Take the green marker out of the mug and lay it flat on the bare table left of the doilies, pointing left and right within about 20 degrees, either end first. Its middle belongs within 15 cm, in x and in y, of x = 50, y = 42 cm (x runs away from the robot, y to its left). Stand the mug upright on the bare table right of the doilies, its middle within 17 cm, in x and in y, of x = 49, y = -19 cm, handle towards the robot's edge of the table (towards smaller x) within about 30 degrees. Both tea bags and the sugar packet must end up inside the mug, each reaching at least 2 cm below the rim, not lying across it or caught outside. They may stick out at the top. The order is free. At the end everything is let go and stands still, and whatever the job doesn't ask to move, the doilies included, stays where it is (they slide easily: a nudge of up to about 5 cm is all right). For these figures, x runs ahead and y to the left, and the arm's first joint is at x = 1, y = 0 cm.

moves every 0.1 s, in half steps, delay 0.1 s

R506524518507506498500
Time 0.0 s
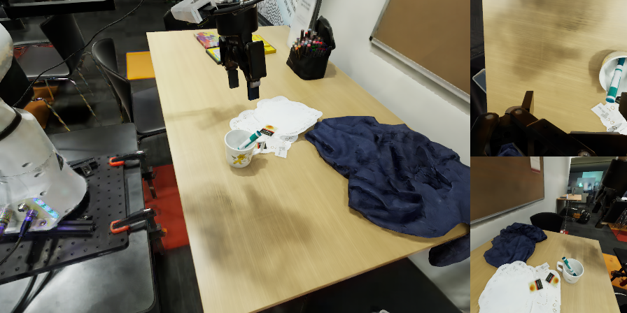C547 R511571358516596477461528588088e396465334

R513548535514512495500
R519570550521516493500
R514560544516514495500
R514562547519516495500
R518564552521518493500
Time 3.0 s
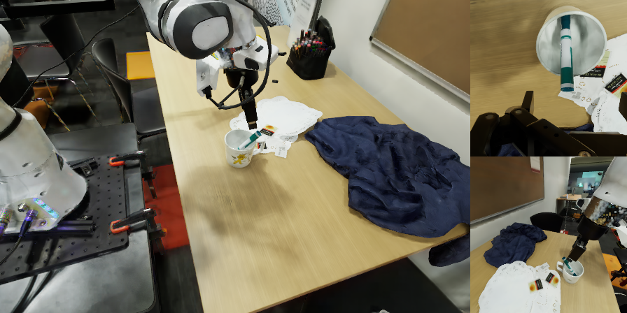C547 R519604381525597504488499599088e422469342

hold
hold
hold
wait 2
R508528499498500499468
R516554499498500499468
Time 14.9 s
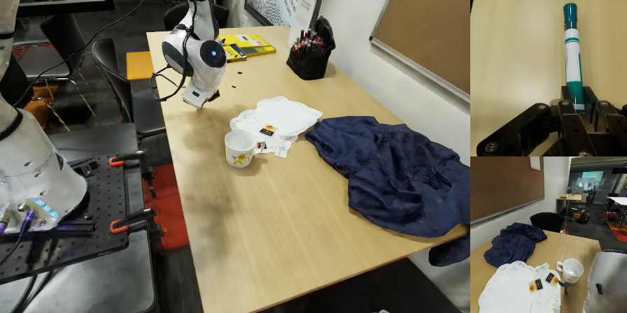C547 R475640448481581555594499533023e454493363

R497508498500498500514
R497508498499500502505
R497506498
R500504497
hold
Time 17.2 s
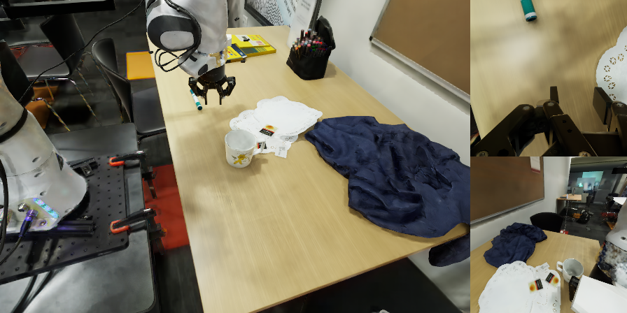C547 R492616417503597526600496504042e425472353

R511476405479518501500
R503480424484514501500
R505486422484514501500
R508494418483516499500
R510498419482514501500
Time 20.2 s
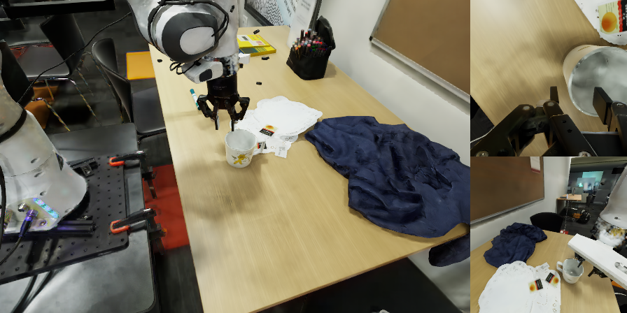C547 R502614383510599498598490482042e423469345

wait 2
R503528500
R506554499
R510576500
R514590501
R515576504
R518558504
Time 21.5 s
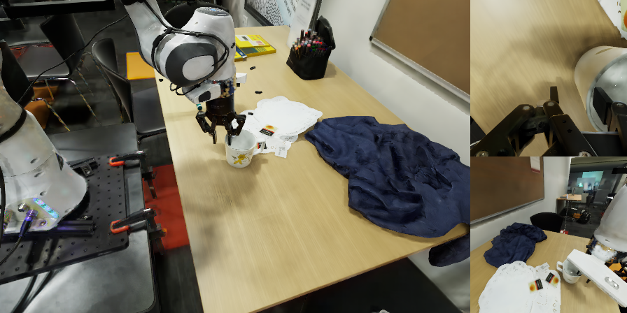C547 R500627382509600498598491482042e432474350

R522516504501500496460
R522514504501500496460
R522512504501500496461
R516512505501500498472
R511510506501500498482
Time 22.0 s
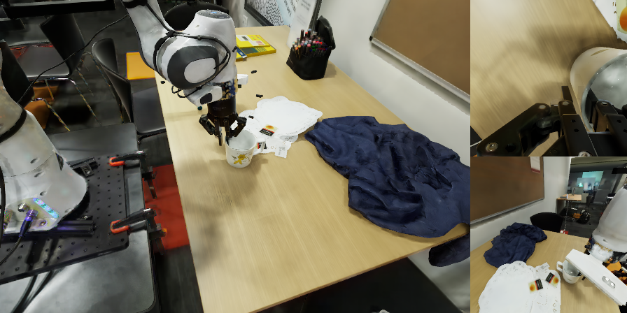C547 R502628382510599498598490482013e433474351

R504506505500498500492
R499500504500498500494
R498500503500498500494
R498500503500498500494
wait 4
R498488503
R498474503
R499456502
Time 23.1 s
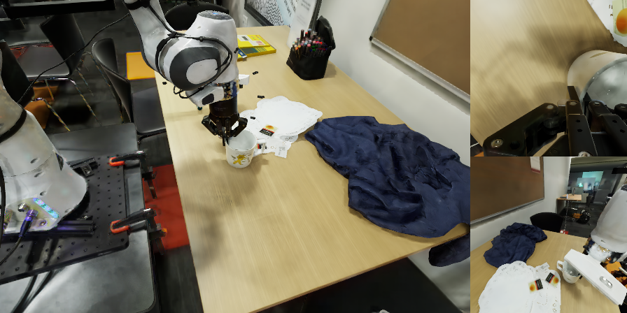C547 R503629383510599498598489483006e434475351

R500436500
R498438499
R495444496
R492458497
R489468494
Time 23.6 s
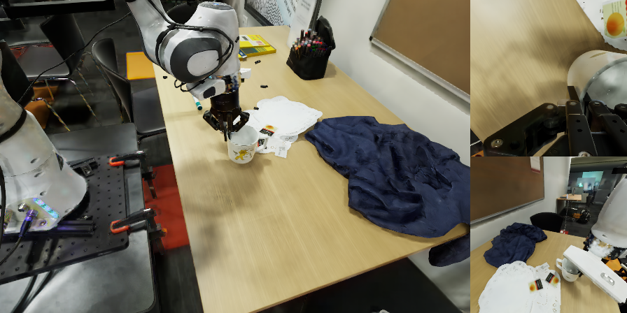C547 R504624383511599498598489483006e431473350

R488474496
R488476496
R491476495
R491482495
R492490494
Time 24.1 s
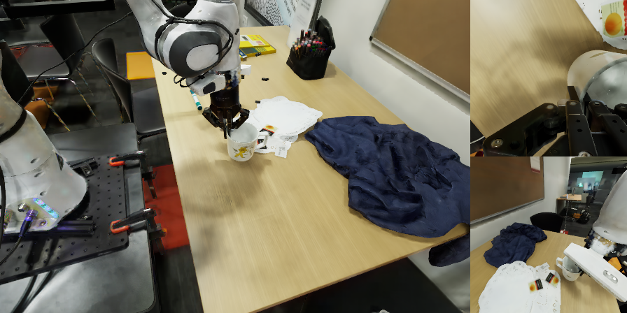C547 R504622383511599498598489483006e429472348

R495498496
R498502496
R501504498
R503504500
R504504501
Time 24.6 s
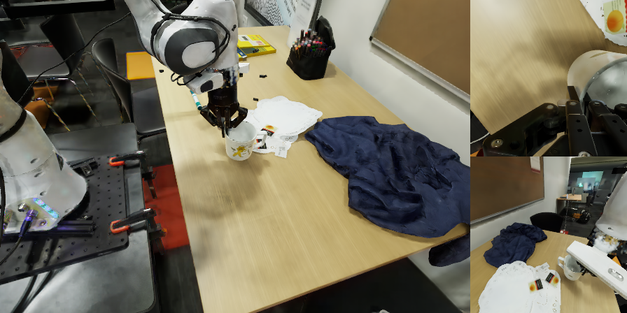C547 R502620382510599499598490483006e427471347

R503504502
R503504502
R503504502
R503504502
R504504501
R505506494500484500494
R507506485500468500494
R508506476500456500494
R509506472501450498494
R509504469501448498494
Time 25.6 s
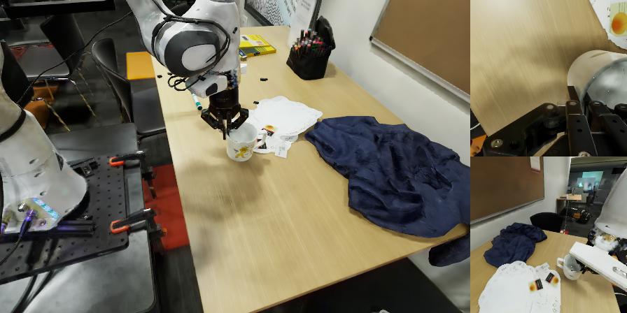C547 R503621380510600500600490499006e428471346

R509504469501446498494
R512502469501446498494
R513500470502444497494
R515500468502444497494
R517500468502444497494
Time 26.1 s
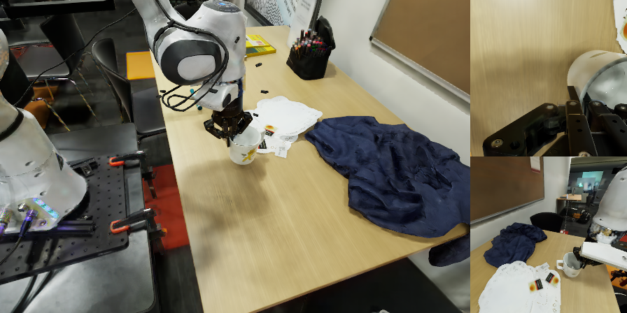C547 R505621374508600503594491533006e429471344

R519500466500446497494
R521500466500446497494
R525500468500446497494
R529500469501444498494
R532502472501444498494
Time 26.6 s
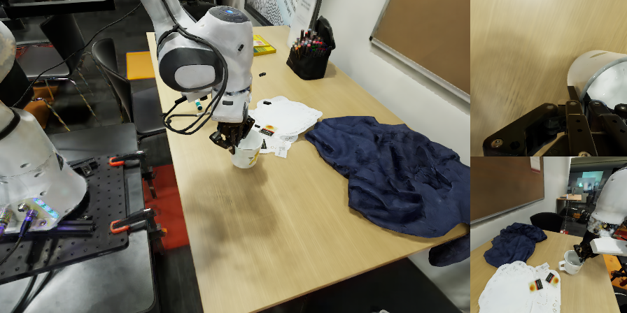C547 R508621367508599507577490563006e430471341

R535502471500444500494
R535504471500446503494
R537504473500446503494
R538504474500446503494
R538504477500444503494
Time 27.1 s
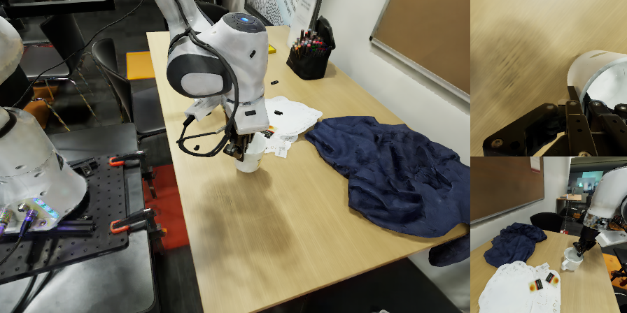C547 R514621360506599509549489586006e432472339

R540504478500444503494
R540504478500446503494
R542504479500446503494
R542506479500446503494
R540506481500444503494
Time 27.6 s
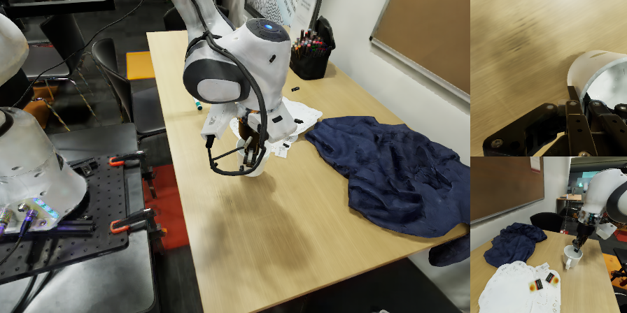C547 R520620355503599510516489598006e436474336

R540506481499444504494
R540506481498444503494
R542506479498444503494
R542506479498442503494
R540506481498442503494
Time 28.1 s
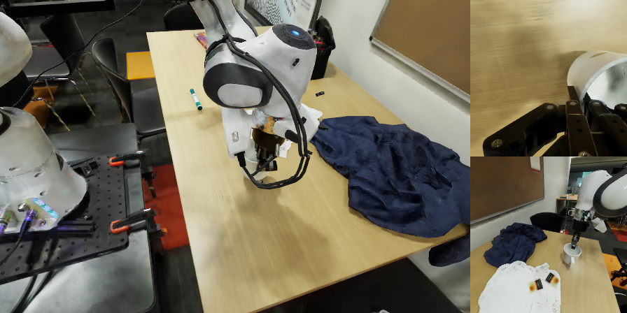C547 R526620352499599511482489598006e441476333

R540506481498442503494
R539506482496444502494
R538506484496444502494
R535508487496444502494
R534506489496442502494
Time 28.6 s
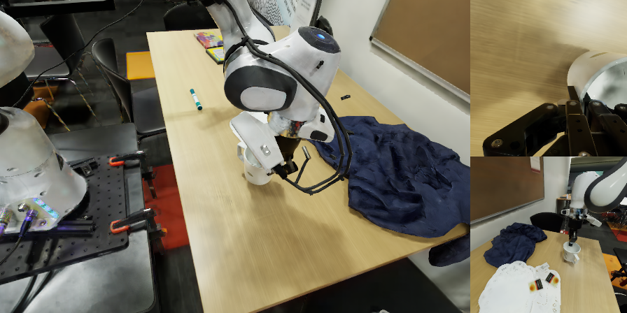C547 R532620349495599510448489585006e445479331

R534506489498442503494
R533510490498442503494
R532516492496444502494
R531520493496444502494
R528524497495444504494
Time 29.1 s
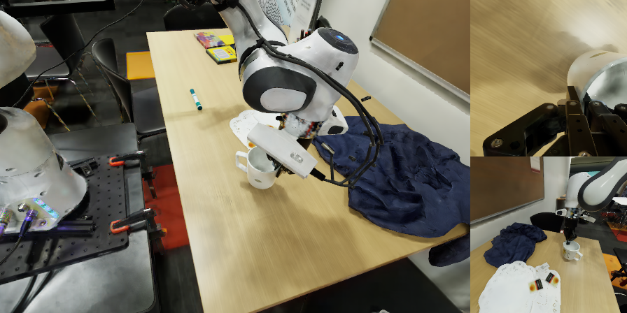C547 R537621349493599508422489561006e449482329

R525524497495444504494
R524524498496444502494
R523524500496446502494
R518524499496450502494
R516522499496458502494
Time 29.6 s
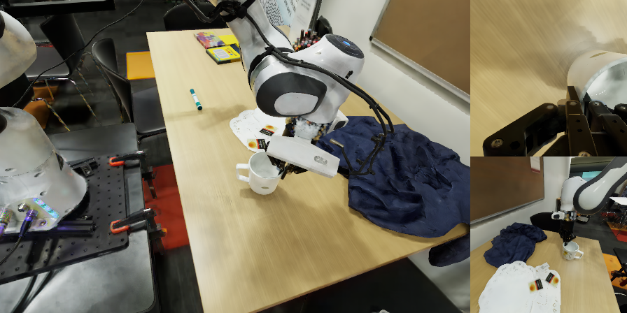C547 R540624350491599505405490531006e454486328

R512522497496472502494
R509524495495484504494
R509524492495492504494
R507520491496496502494
R507514491496496502494
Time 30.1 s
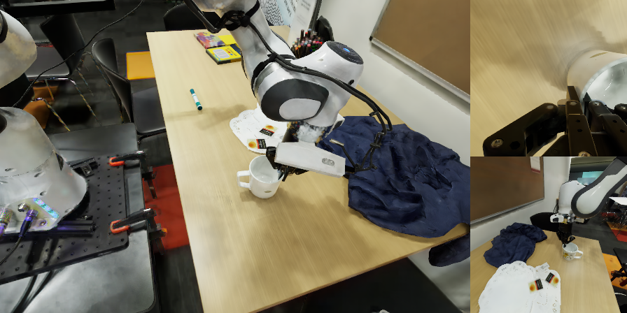C547 R541628351490599504402489518006e456488328

R507508491494496501494
R507506491494498501494
R506504492494498501494
R506506492
R505506494
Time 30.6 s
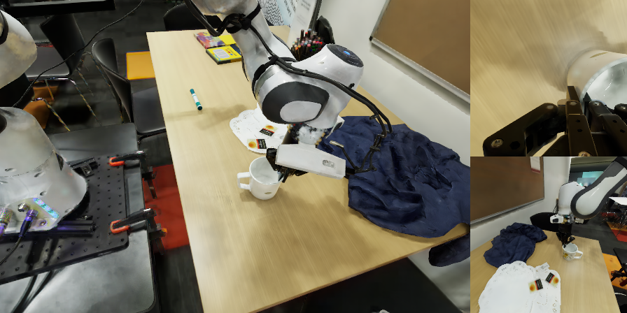C547 R541628350490599503402489517006e457489327

R504504495
R501504498
hold
hold
R499504502
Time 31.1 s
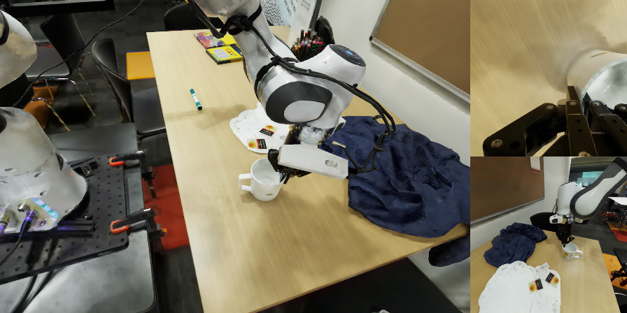C547 R542629349489599502402489517006e458490327

R499504502
R499504502
R499504502
R499504502
R499504502
hold
R499504502500500500524
R499504502500500500524
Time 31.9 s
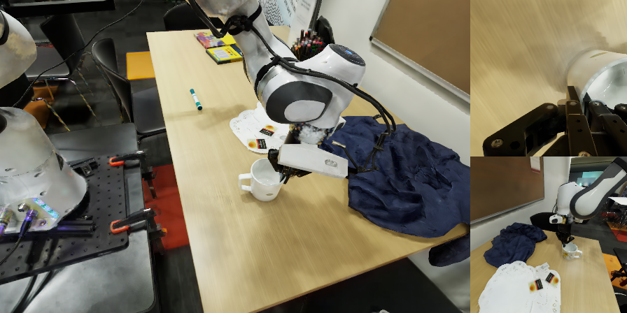C547 R542629350489599501402489517007e458490327

R499502502500500500522
R501498498501500498513
R505494496
R505492496
R504492498
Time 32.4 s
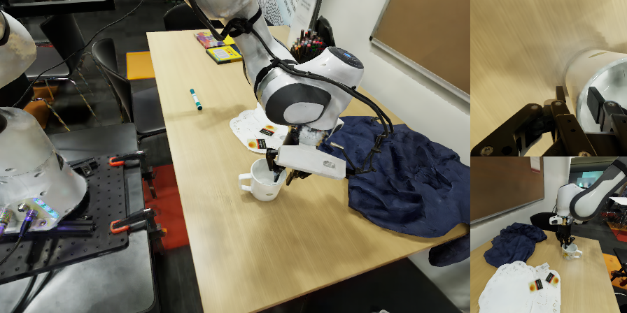C547 R541630350489599501402488517030e458490328

R501494498
R498494499
R498496499
R497496498
R496496499
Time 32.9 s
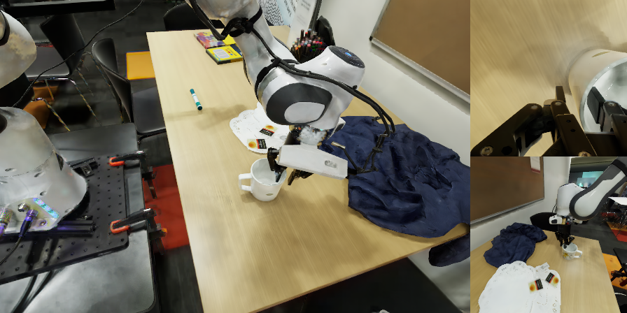C547 R542630350489599501402489517030e458490328

R498460499
R501424498
R494406521500502500500
R481400544500508503500
R467432571500512503536
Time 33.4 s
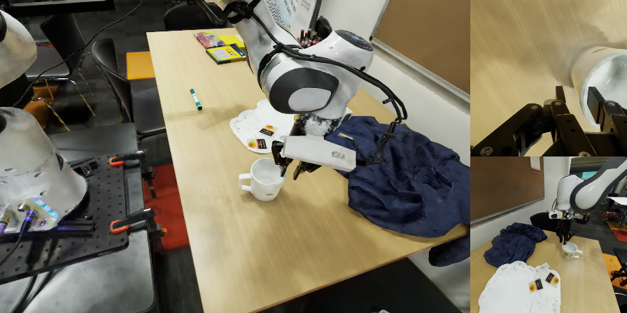C547 R544621350492600501402492518030e455487328

R455466587499516502536
R448496596498520503532
R450512600499522502523
R458516599498522499513
R463516596500524497500
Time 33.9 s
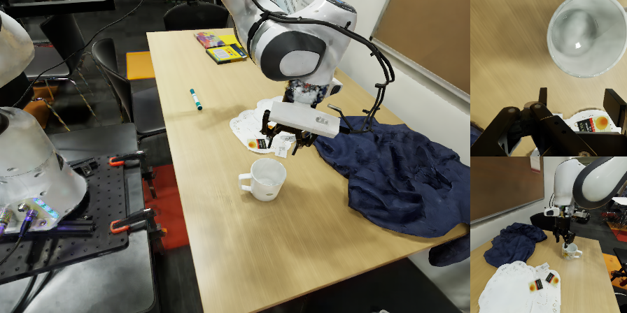C547 R539615366492600501404492527064e450482334

R473520593500524497500
R480524594497524498500
R487530594497522498500
R499540593497522498500
R508548590495522496500
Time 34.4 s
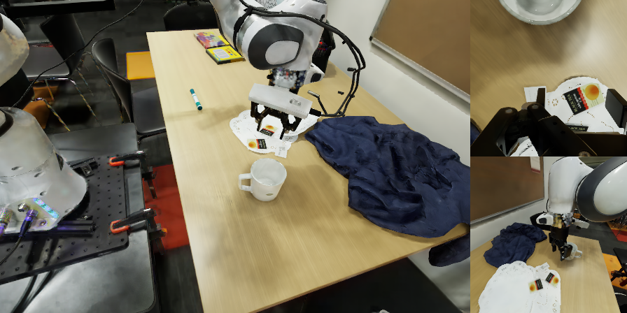C547 R534617384494600502408494539066e450483340

R517552582495520496500
R523554581495520496500
R525552578497518498500
R525546565497516498500
R523542558497514498500
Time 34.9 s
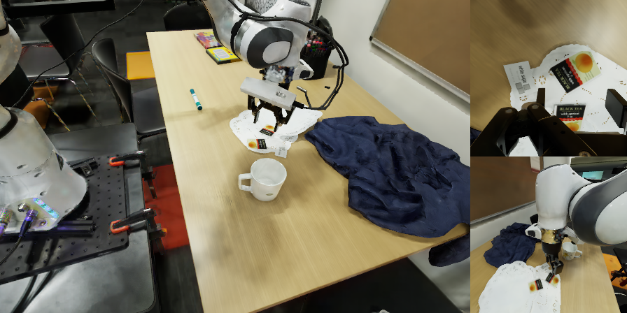C547 R534624399497600502413496550066e454488347

R522538550497512498500
R521534544497510498500
R520530536497508498500
R517528531496508499500
R516526525496506499500
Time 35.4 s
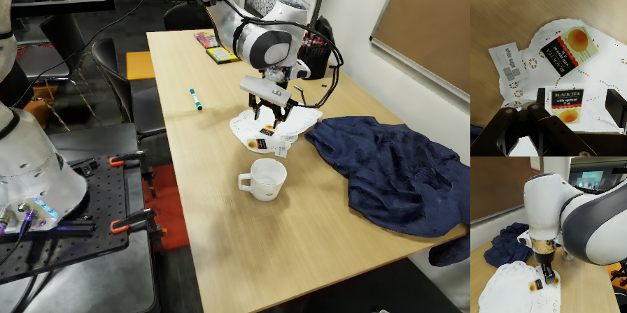C547 R535627407497600502417497555066e458492351

R514526524496506499500
R514526524496506499500
R512524520496504499500
R511522519496504499500
R511522519496504499500
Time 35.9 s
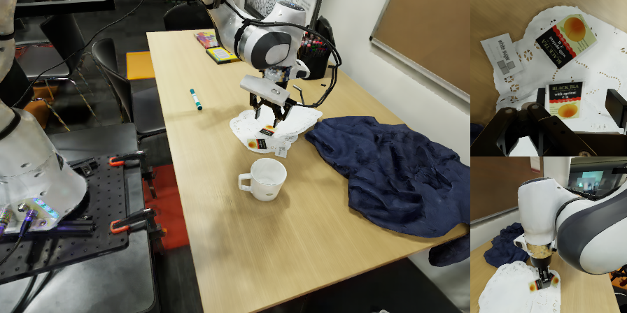C547 R536629411498600502418497557066e459494353

R512520514496504499500
R510520510
R509518507
R509516505
R509516505
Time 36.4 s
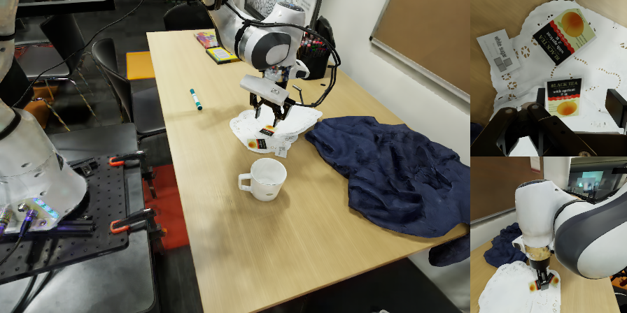C547 R536630412498600502419497558066e459495354

R508516506
R506516505
R504512505
R502506501
hold
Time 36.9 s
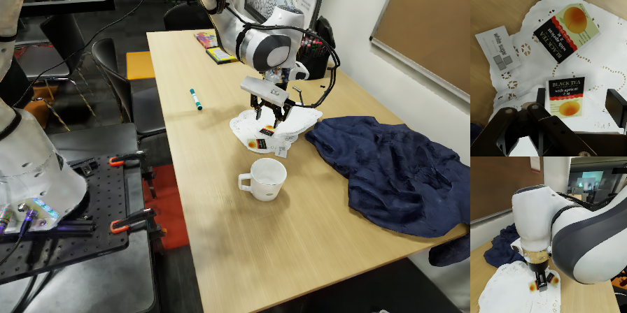C547 R537632413499600501419499559066e460497355

R498496496
R498494496
R497496498
R497496498
R497496498
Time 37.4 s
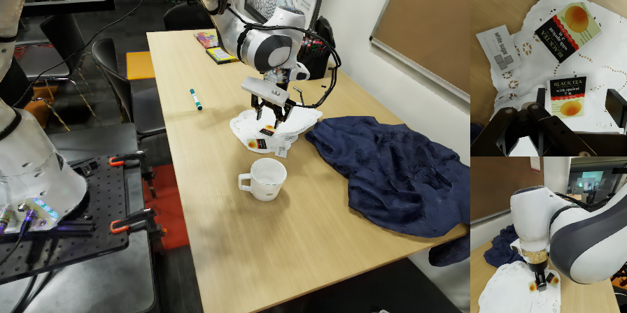C547 R538632413498600500419499559066e461498355

R497496498
R497496498
R497496498
R500518497500494500500
R501540498500490500500
R501558498500490500500
R503572500501490498500
R509564505504492498500
R511552509504494498500
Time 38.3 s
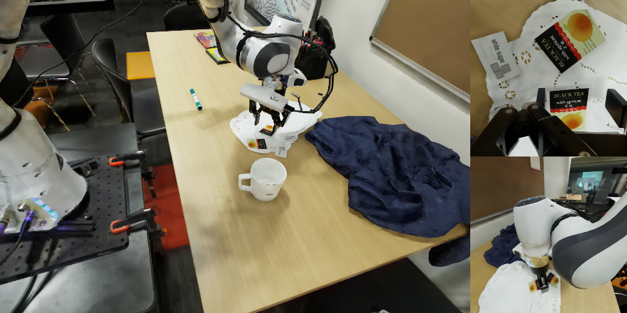C547 R536638411497600498418499557066e463500356

R514536511504494498500
R516526512504496495500
R516518512504496495500
R514516511504496495500
R511514511505496496500
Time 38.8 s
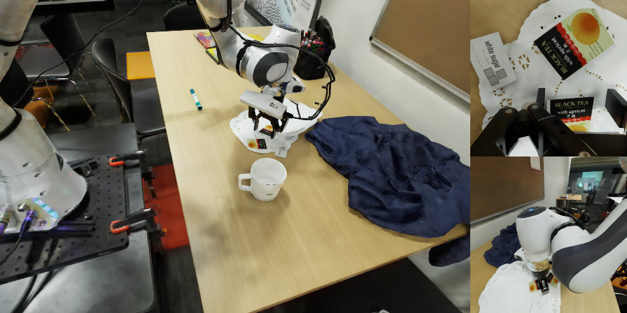C547 R536642411497600498417499556066e464503357

R513514510505496496500
R511514509504496498500
R511514509
R509512507
R508510506
R504504505501500498460
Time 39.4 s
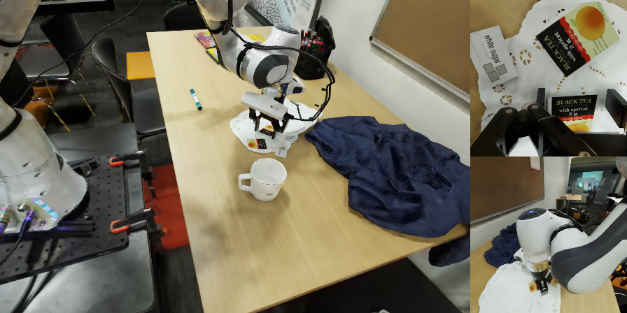C547 R537644412498600499416499555066e465504357

R500500503501500498460
R499498502500500500460
R494500501500500500460
R494500501500500500460
R496500499500500500460
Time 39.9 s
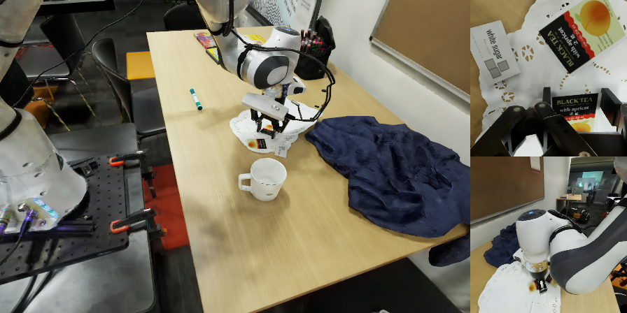C547 R538644413499600500416499554055e465504357

R495500496
R495500496
R495500496
R495500496
R495494496
R495486494
R493456479495500504490
R491424463489500507490
R486398431477496513490
R481380404465494519490
R477374386460494522490
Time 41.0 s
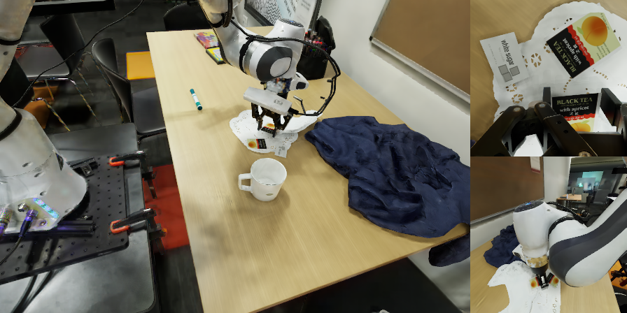C547 R538637408496600494415500553055e463501356

R479376380456492524490
R484380381454492523490
R487384383454490523490
R491416420466492517490
R497446455480496510490
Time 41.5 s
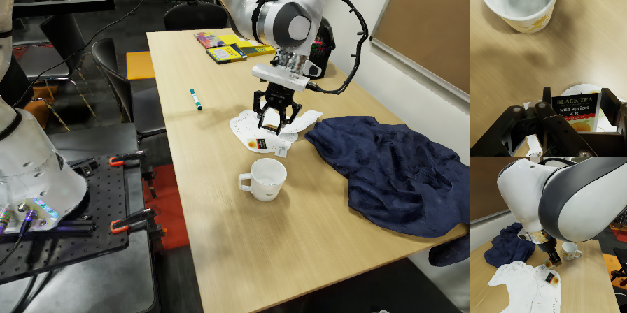C547 R534617386483593468413501550055e457492354

R500472480489498504490
R500482490493498502490
R503484492493498502490
R503484492493498502490
R504484495
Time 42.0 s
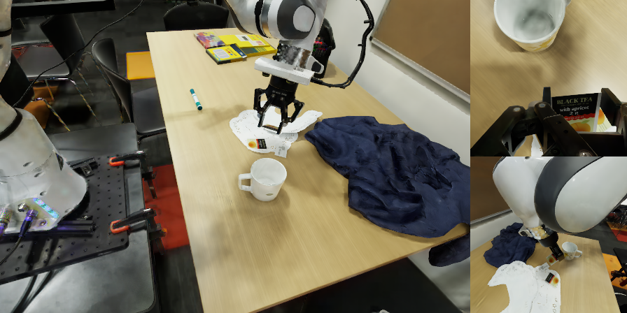C547 R533614383481591463413501548055e456492355

R504490498
R503496500
hold
hold
hold
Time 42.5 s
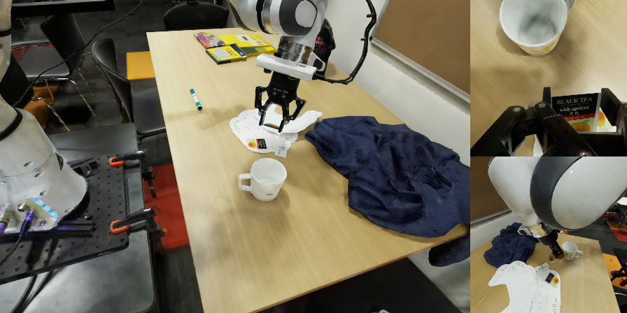C547 R534612382481590461412502548055e456492355

R498496470488498506490
R493490441475496513490
R496492444477496513490
R495492438473494515490
R495492428469494517490
R497494442475494513490
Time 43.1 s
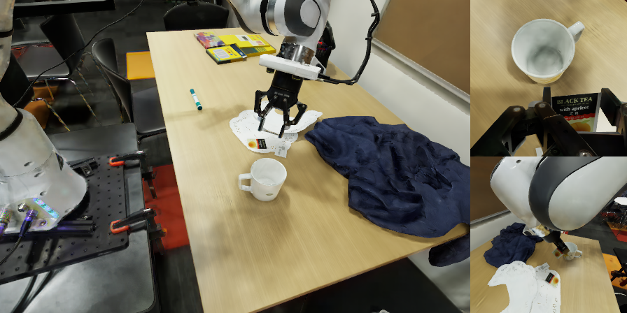C547 R532609371475582448411502545055e457493356

R497494439473494515490
R494490429468494518490
R497492442473496515490
R496494436471496515490
R497492429468494518490
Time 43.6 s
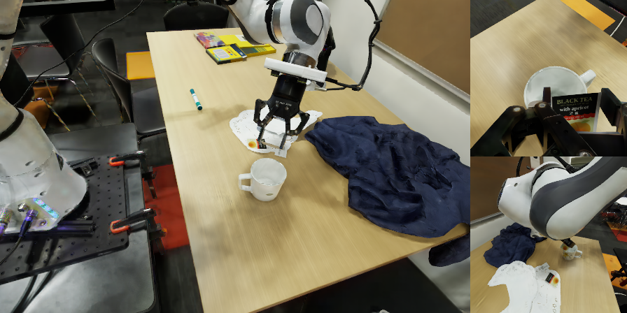C547 R530606358470567432409501542055e460497358

R497496445473494515490
R498518453477496513490
R498536458481496511490
R499536469485496509490
R501544483492498507490
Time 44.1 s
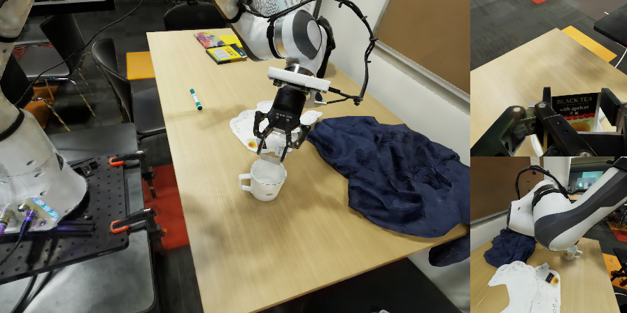C547 R529607347467552421408500539055e462502360

R502546494
R504544501
R506540502
R508538503
R508534503
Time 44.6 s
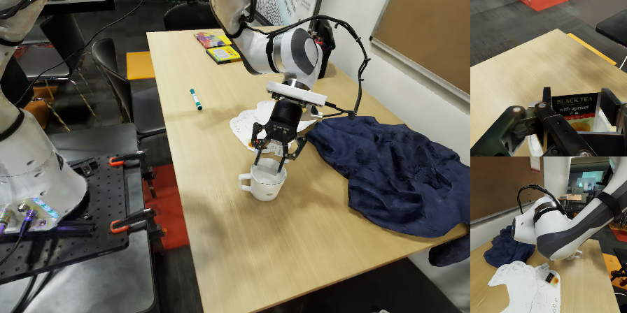C547 R528613345466548419408498538055e465507361

R508534503
R508534503
R508532503
R508532503504500495490
R508532503502500494490
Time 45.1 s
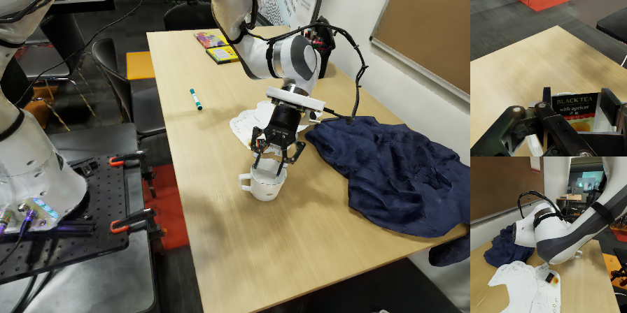C547 R528617345465548419408498538055e466509362

R508528503502500494490
R508524503502500494490
R508520503502500494490
R508518503502500494490
R506516505502500494490
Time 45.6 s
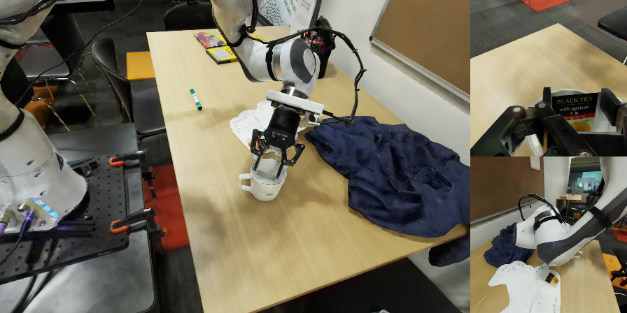C547 R528619345466548419407498538055e467510362

R505514504
R502510501
R500504500
hold
hold
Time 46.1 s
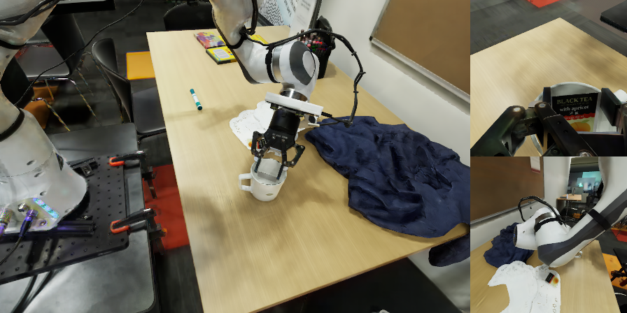C547 R529621345467549419407500538055e467511362

hold
R500498500502500501514
R500498500502500501506
R500498500502500501506
hold
